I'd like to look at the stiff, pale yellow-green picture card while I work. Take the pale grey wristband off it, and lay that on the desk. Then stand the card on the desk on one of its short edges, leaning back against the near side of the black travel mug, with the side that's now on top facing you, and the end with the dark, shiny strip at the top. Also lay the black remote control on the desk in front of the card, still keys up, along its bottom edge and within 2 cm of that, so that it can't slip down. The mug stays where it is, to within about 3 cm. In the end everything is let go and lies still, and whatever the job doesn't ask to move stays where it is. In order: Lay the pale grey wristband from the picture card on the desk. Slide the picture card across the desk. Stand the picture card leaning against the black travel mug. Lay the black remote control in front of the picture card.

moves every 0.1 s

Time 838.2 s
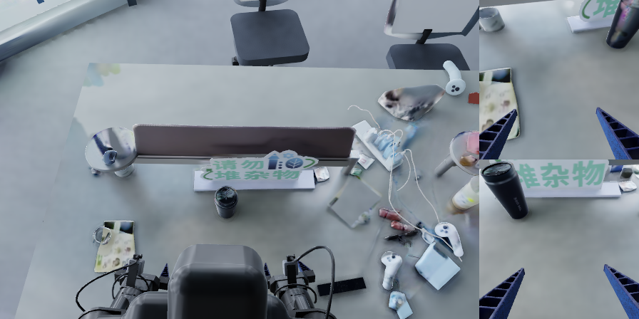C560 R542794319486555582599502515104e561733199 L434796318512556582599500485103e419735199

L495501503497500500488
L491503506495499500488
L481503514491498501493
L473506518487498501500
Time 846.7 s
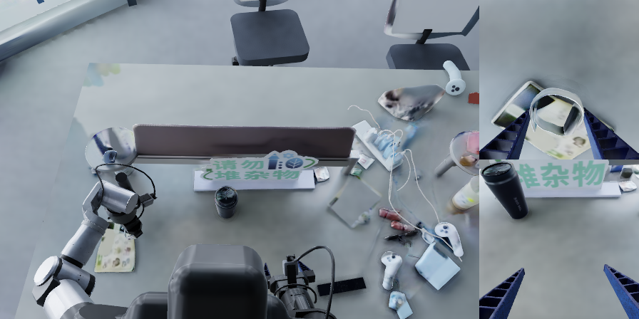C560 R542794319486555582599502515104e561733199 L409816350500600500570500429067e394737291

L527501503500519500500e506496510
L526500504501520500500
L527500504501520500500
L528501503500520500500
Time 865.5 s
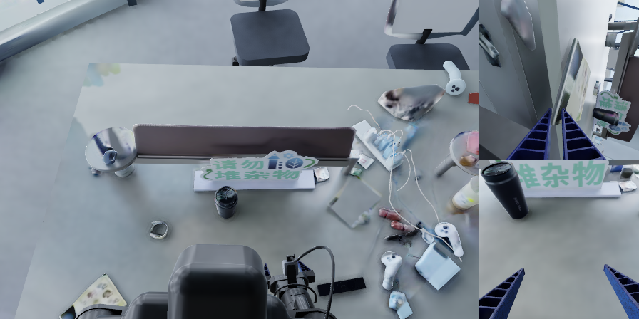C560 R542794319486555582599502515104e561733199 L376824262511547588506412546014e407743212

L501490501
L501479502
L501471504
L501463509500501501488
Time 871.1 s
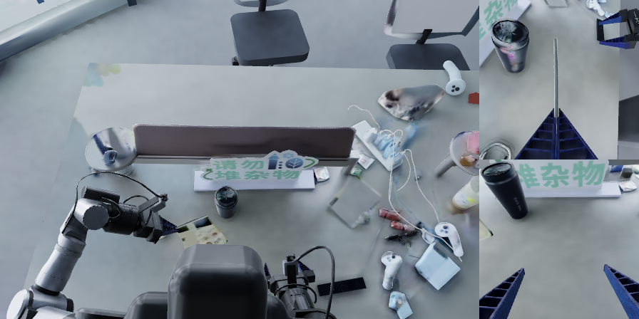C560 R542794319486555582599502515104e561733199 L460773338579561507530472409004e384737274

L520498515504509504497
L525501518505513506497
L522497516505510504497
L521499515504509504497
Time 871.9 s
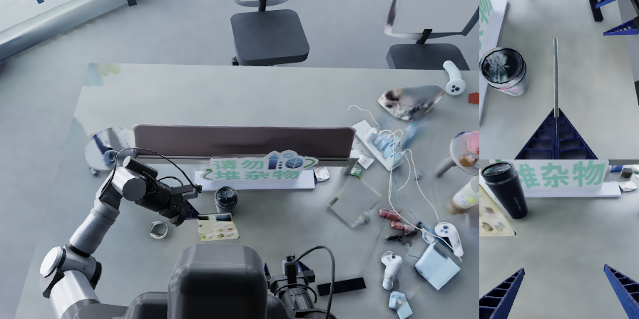C560 R542794319486555582599502515104e561733199 L477774349569572493505486401003e398734298

L521500514503508504497
L511500509502505502497
L507504507501502501497
L505507508501501501497
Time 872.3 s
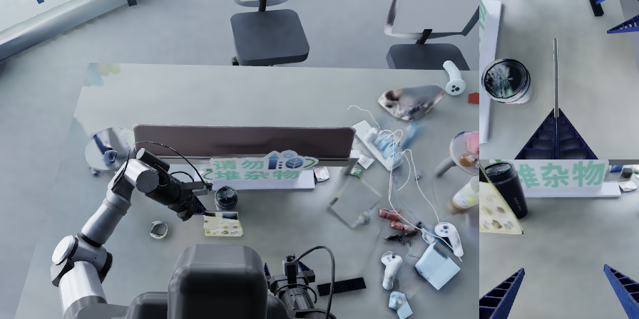C560 R542794319486555582599502515104e561733199 L481775352566574491499488401004e404732303

L506506508501502501497
L505505508
L504504506501501501497
L503502504
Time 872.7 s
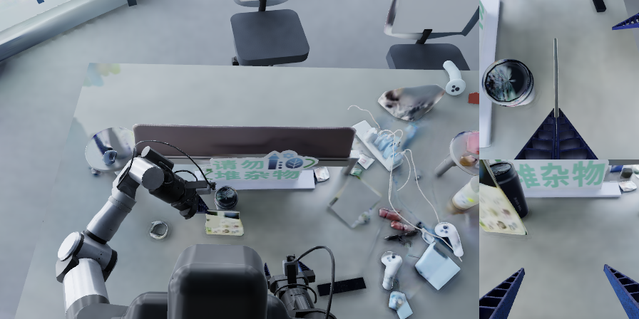C560 R542794319486555582599502515104e561733199 L482778354565575490497489401004e407731305

L503502504
L502504505
L501504505
L501503504
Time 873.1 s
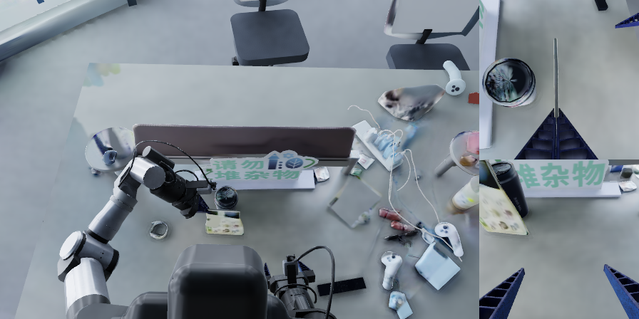C560 R542794319486555582599502515104e561733199 L482779355565575490497489401004e408731306

L502501503
L502500502
L502499502
L501499502
L501499502
L501499502
L501499502
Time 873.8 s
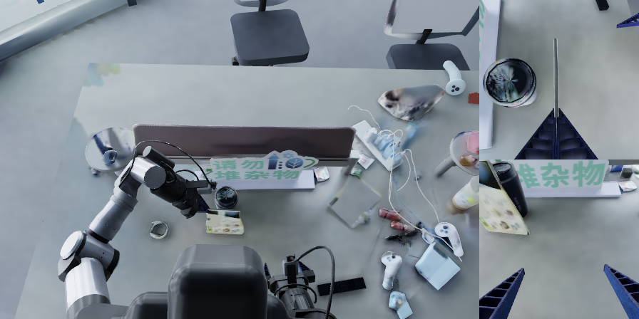C560 R542794319486555582599502515104e561733199 L483780355565575490497489401003e408731306

hold
hold
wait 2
L501502501500500500504
L501504502
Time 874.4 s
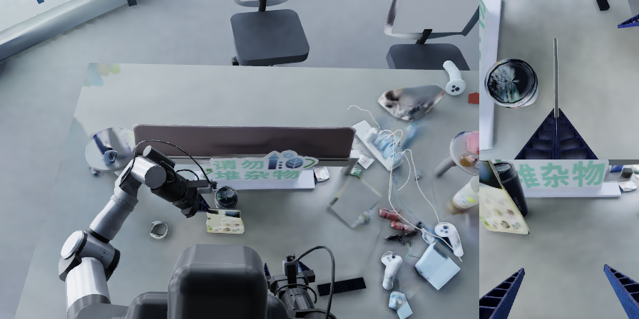C560 R542794319486555582599502515104e561733199 L483780356565575490497490401004e409731306

L500505502
L500506501
L501506501
L500504500
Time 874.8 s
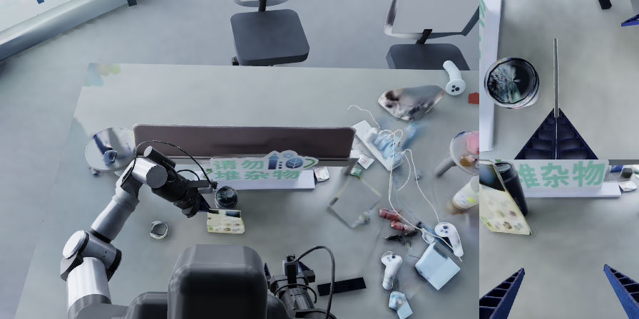C560 R542794319486555582599502515104e561733199 L483782357565575490497490401004e410732306

L500503500
L500504499
L499504499500500500540
L499504499500500500540
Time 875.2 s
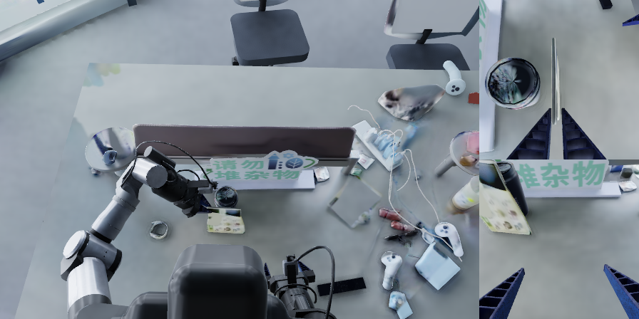C560 R542794319486555582599502515104e561733199 L483782357565575491497490401025e410732306

L499503498499500500540
L499502499499500500540
L499502499499500500540
L500501498499500500539
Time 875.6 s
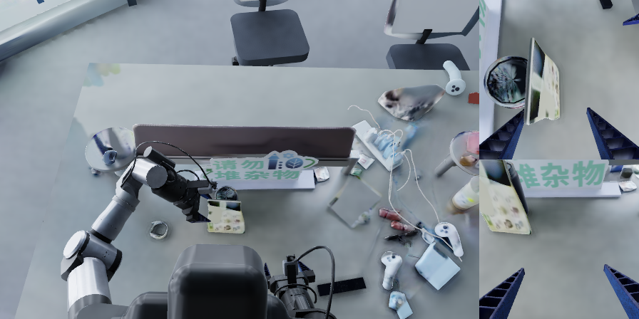C560 R542794319486555582599502515104e561733199 L483783357565575490497490401086e410732306

L500501498500500500523
L500500499500500500509
hold
hold
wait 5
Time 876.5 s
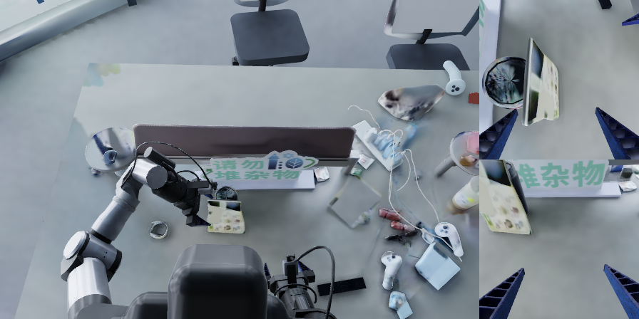C560 R542794319486555582599502515104e561733199 L483783356565575490497490401102e410732306

R505501499499497499460 L495496501
R509502498498495498460 L491491501
R519504498497490495471 L484482502
R525506497497487494490 L478475503
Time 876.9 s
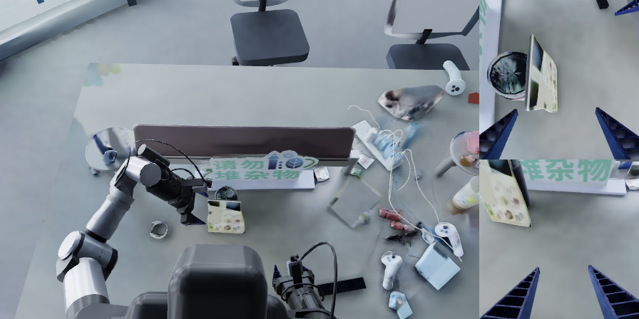C560 R546795318479559578597499526064e574729203 L478778357565575490497489401102e406731305

R520504499498491495500 L484481504
R518504498497491495500 L481488499501496500500
R521505497497488495500 L473490493500493500500
R522504498498489495500 L473492493500493500500
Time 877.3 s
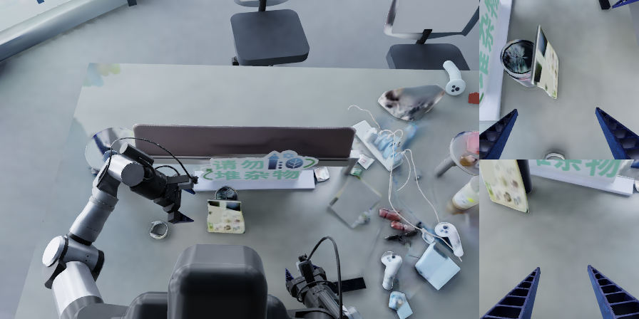C560 R553797317472563573592495539063e591720210 L469773356566575494503489401102e400729303

R521505498497490495500 L475495491501493500500
R521505497497489495500 L471498489501491500500
R522505497497489494500 L468499488500490500500
R524506496497488494500 L469499488500490500500
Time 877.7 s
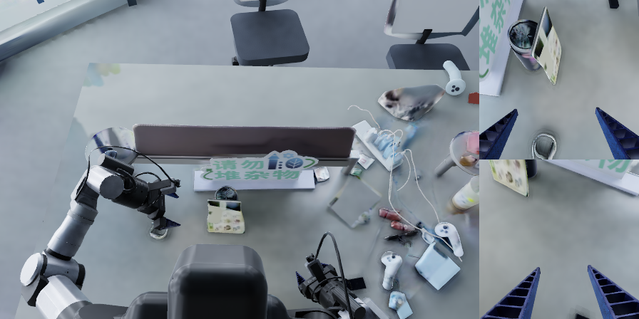C560 R562798315465568564583491555063e605705224 L456772352565576504518489402102e388729291

R525506496496487494500 L468499488501490500500
R522507495496489494500 L472499489500491499500
R524507495496487494500 L480499491500493499500
R529508494495484494500 L483499493501495500500
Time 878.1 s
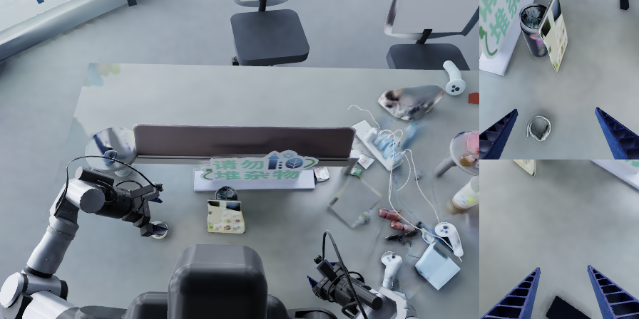C560 R571801314459574553570488571063e612690243 L445771348565575512530489405102e381729281

R534509495495483492500 L491499496
R533509494495484492500 L498499499
R522504497497491495500
R523504497497490494500
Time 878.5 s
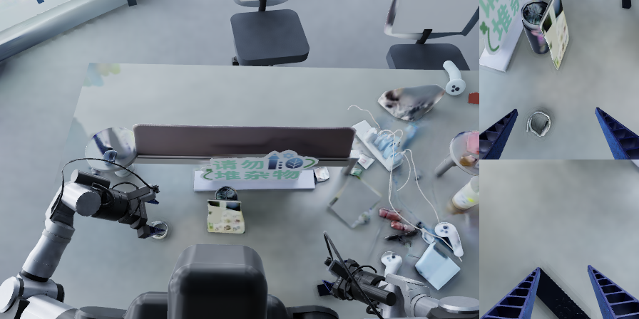C560 R582804312457581540554487583063e612682258 L444771347565575513531490405102e379729279

R527506495496485494500
R535507497496483492500
R535507497496483492500
R533507497496483493500
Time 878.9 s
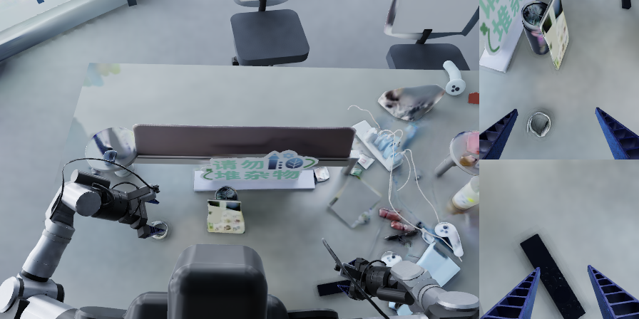C560 R595806309457587523529489595063e612685260 L444771347565575513531490405102e379729279

R533507497496484493500
R533507497495484492500
R533507497495484492500
R530506498496485493500
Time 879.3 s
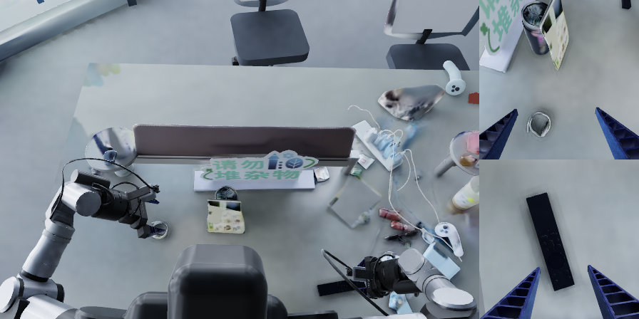C560 R608809307464593507504494600063e613690263 L444771347565575513531490405102e379729279

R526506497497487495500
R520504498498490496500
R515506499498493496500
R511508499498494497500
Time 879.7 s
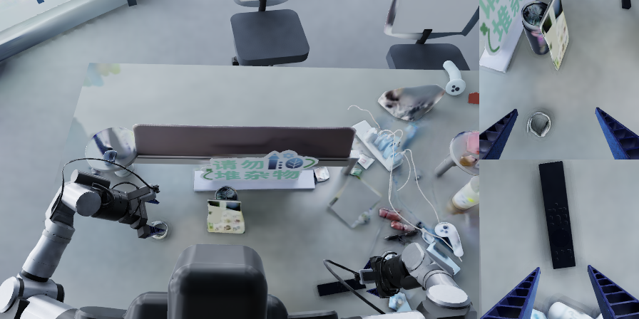C560 R616812306469595499489498599063e612695265 L444771347565575513531490405102e379729279

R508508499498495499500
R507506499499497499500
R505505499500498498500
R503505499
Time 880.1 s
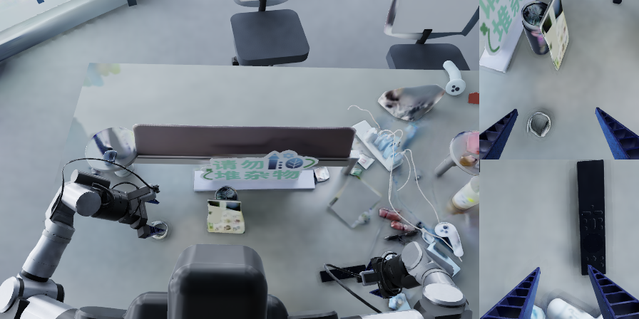C560 R618814306471596496485499599063e612698266 L444771347565575513531490405102e379729279

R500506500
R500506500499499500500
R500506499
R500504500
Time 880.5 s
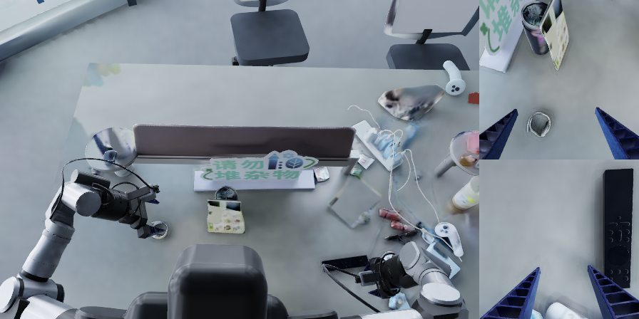C560 R618816306471596495484500599063e612700267 L444771347565575513531490405102e379729279

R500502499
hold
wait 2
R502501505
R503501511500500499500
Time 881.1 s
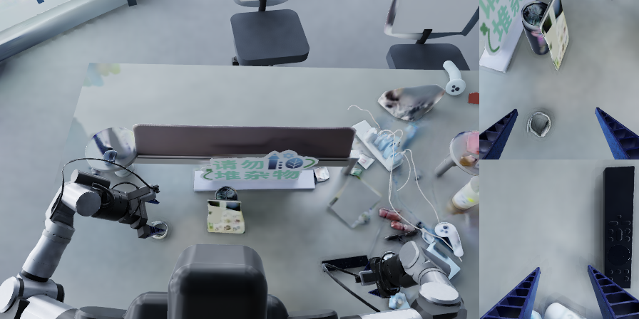C560 R618817307471596495484500599063e611702268 L444771347565575513531490405102e379729279

R506500524501500497500
R508499530501500496500
R506499524
R505499518501501498500
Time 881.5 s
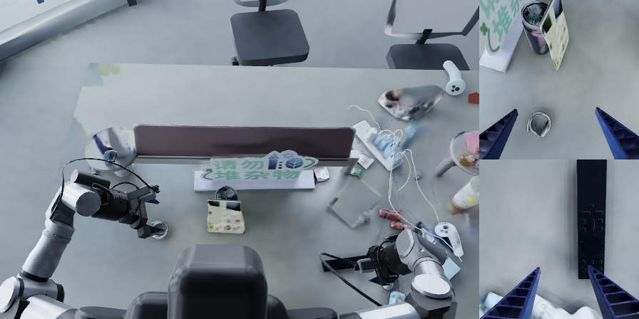C560 R620817316475597496484500599063e610705272 L444771347565575513531490405102e379729279

R505500516
R504500517500501498500
R504500513
R503499510
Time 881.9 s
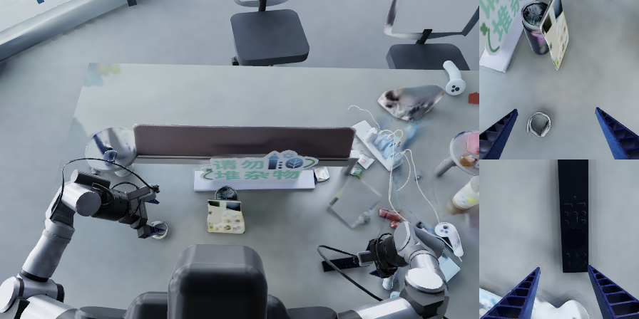C560 R622817322478597497485500599063e607708277 L444771347565575513531490405102e379729279

R503500507
R502500507500500499500
R501500506
R501500506
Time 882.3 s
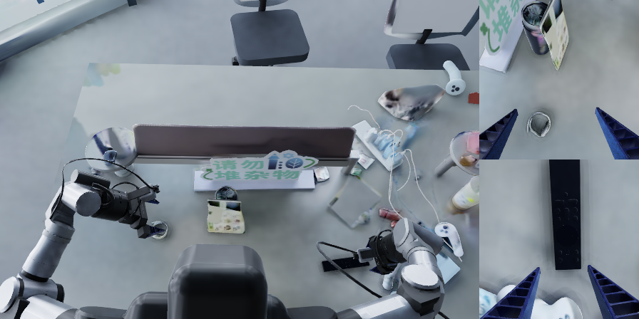C560 R623817325478598497485500599063e606709279 L444771347565575513531490405102e379729279

R502500506500500499500
R502500505
R501500503
hold
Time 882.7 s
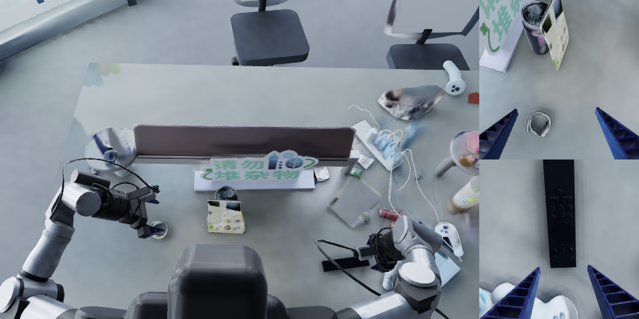C560 R624817327479598497485500599063e605710280 L444771347565575513531490405102e379729279

hold
hold
hold
R498504499
R497508499
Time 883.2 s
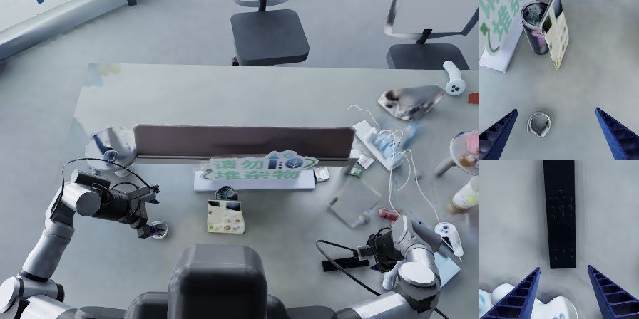C560 R623818327479598497485500599063e605711281 L444771347565575513531490405102e379729279

R496514499
R497517499
R499514499
R501508499
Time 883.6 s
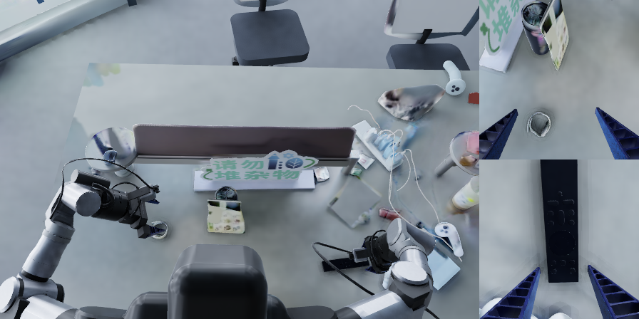C560 R622823326479598497484500599063e603715282 L444771347565575513531490405102e379729279

R502503500500501499460
R501501500500501500460
R500501500501500500460
R500501500501500500463
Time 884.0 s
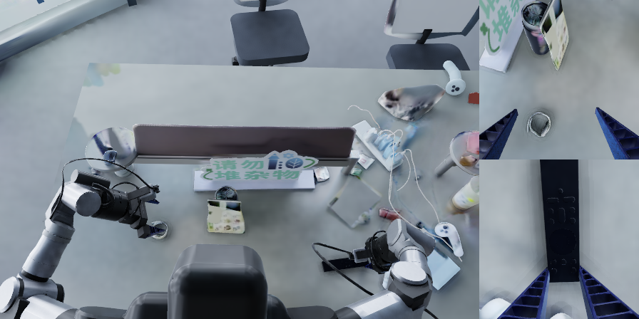C560 R622824326479598497485500599038e603715282 L444771347565575513531490405102e379729279

R499500500500500500463
R500500500500501500463
R500497500
R499493500
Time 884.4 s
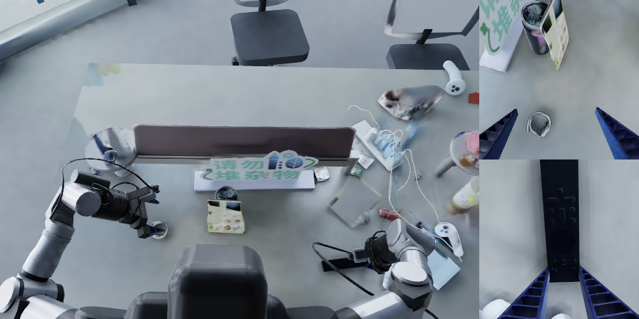C560 R622823326479598497485500599038e604715281 L444771347565575513531490405102e379729279

R500486500
R501483500
R501485500
R499489500
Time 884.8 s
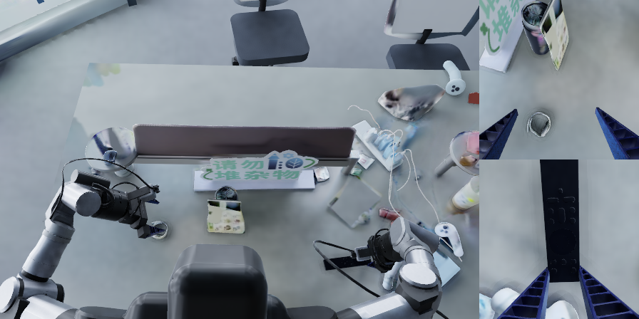C560 R622818326480598497485500599038e606710280 L444771347565575513531490405102e379729279

R499494501
R499497501
hold
hold
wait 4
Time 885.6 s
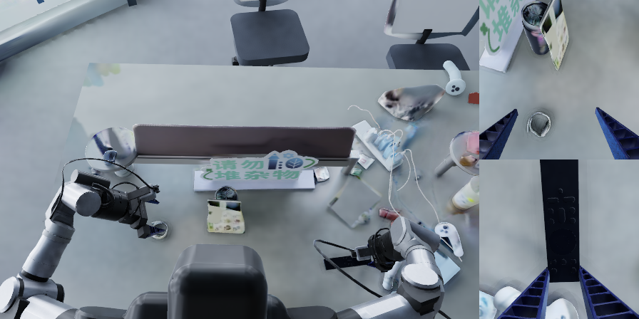C560 R622817326479598497485500599038e606709279 L444771347565575513531490405102e379729279

hold
R493500501
R485500501
R474501502500500500490
R467502501500501500490
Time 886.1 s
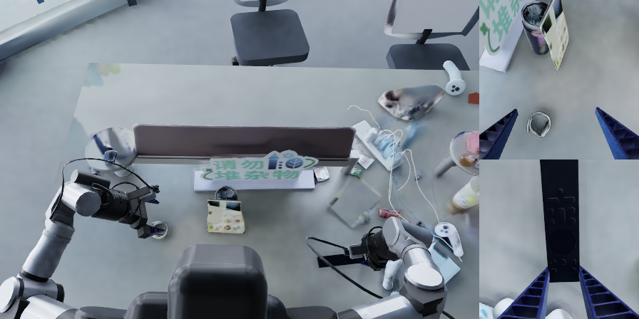C560 R614816327480598498488500599038e607706278 L444771347565575513531490405102e379729279

R467502501
R468501502500500500490
R466501503
R463501503500500501490
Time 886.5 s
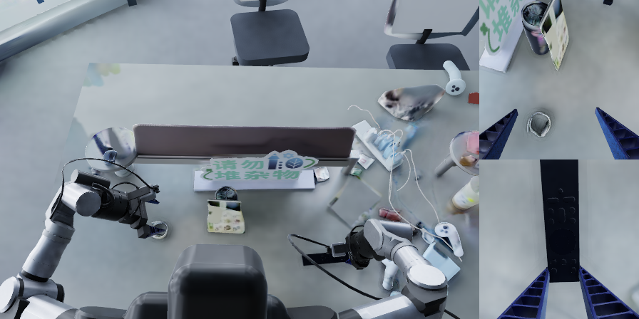C560 R601817328480598498490500599038e608704278 L444771347565575513531490405102e379729279

R464500503500501501490
R464500503
R463501503500500500490
R463502503500501500490
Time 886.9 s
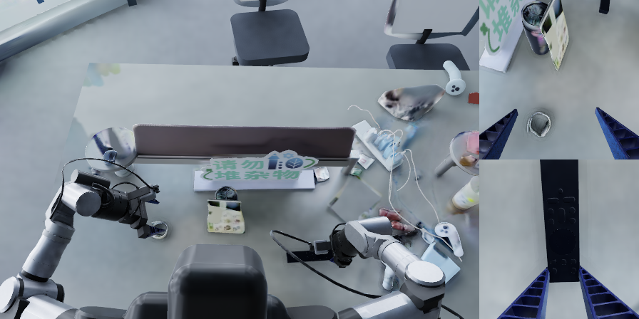C560 R587817330480598498492500600038e607704280 L444771347565575513531490405102e379729279

R462501503
R462501503500500501490
R463501502500501501490
R463501502
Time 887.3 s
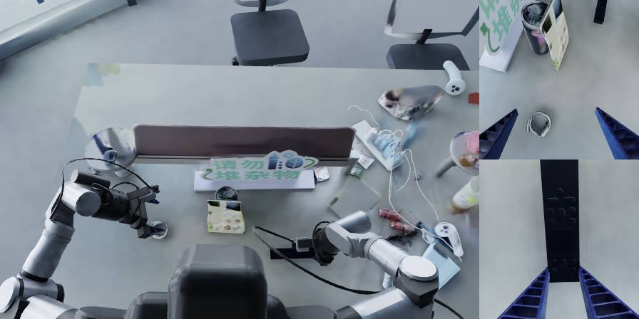C560 R574817331480598499495500600038e605706283 L444771347565575513531490405102e379729279

R463501502500500500490
R463501502500501500490
R463501502
R463501502499500501490
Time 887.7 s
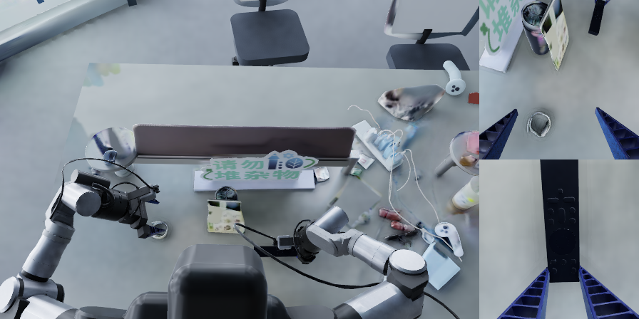C560 R557817332480598500497500600038e601710288 L444771347565575513531490405102e379729279

R463501503500501501490
R464501503
R463501502500501500490
R463501502
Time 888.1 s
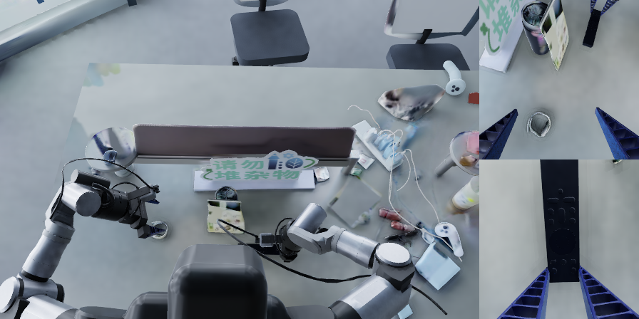C560 R542817334480598500500500600038e595715294 L444771347565575513531490405102e379729279

R463501503500500501490
R463501503500501501490
R465501504
R468501504500501500490
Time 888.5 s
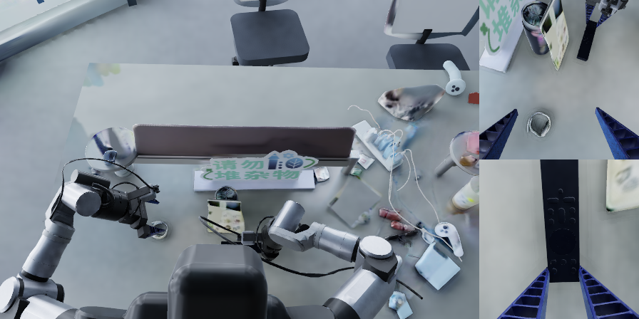C560 R527817335479598501502500600038e588720300 L444771347565575513531490405102e379729279

R474502503
R481502502
R486503504
R489505506500501499490
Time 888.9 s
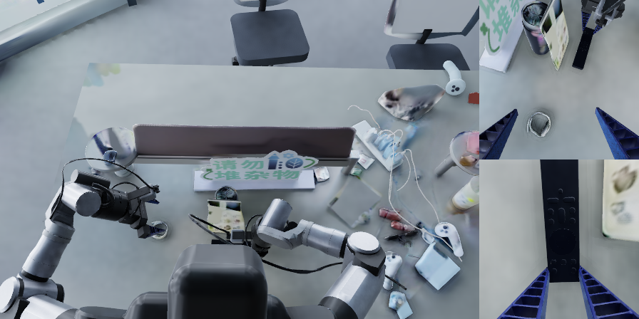C560 R520818337479598501503500600038e582723303 L444771347565575513531490405102e379729279

R491505505
R493504503
R495504503
R495504503
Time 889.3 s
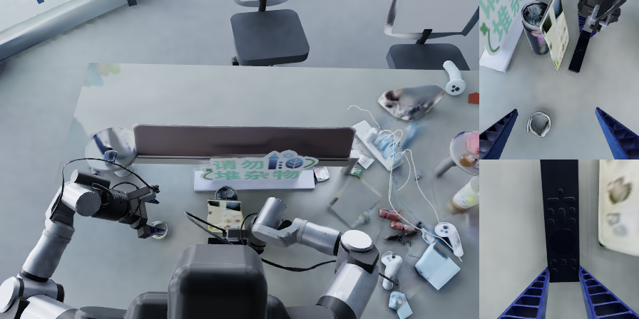C560 R517819338479598501503500600038e579725304 L444771347565575513531490405102e379729279

R496504503
R498505504
R499505504
R498503503
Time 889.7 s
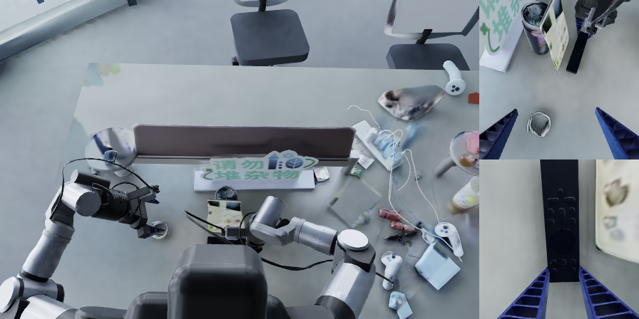C560 R516821340480598501503500600038e577726305 L444771347565575513531490405102e379729279

R498502501
hold
hold
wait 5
R500501501
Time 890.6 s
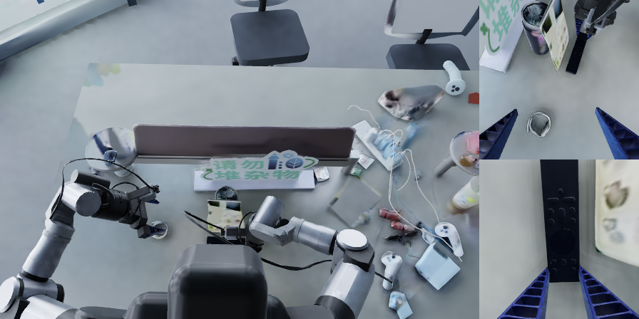C560 R516821340480598501503500600038e576726305 L444771347565575513531490405102e379729279

R500502503
R500503505
R500503506
R500503506
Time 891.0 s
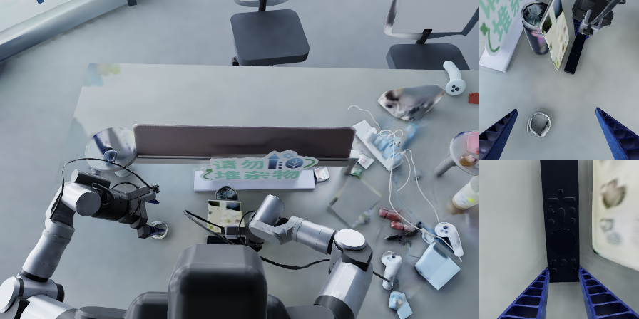C560 R516822341480598501503500600038e575726305 L444771347565575513531490405102e379729279

R500502504
R500502504
R500503505
R500503505
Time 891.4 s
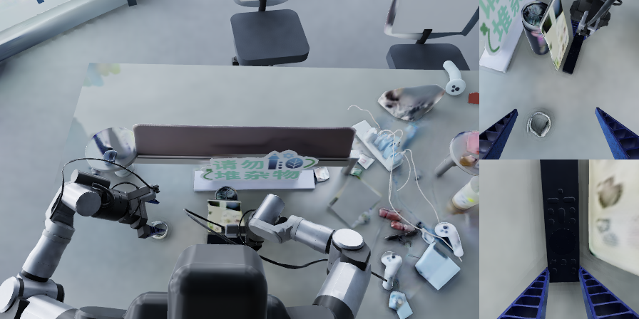C560 R516824343480598501503500600038e574727306 L444771347565575513531490405102e379729279

R500502504
R500501503
R500500502500500500514
R501500501500500500512
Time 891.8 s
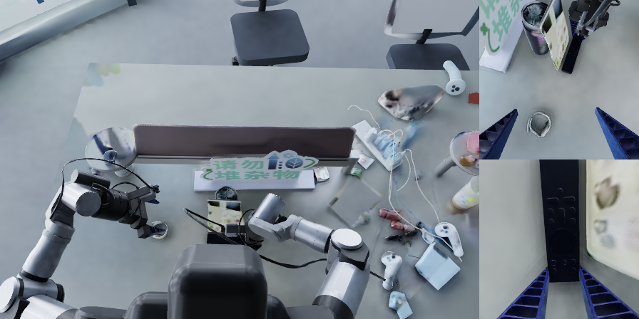C560 R516824344480598501503500600043e574727306 L444771347565575513531490405102e379729279

R501500501500500500510
hold
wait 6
R502496500
R504491500
